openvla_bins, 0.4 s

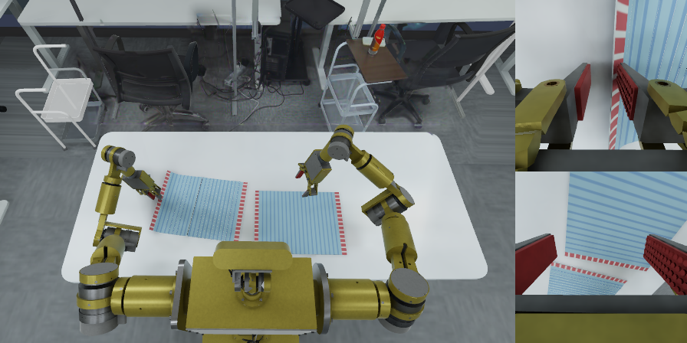R 179 63 1266, -29 54 79, 24 84 -48, 82. L -464 115 1397, 20 52 83, 97 0 -24, 26. Camera 1320, 2 -49 -87

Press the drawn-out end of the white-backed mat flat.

128 128 128 128 128 128 255 125 130 131 128 118 134 84
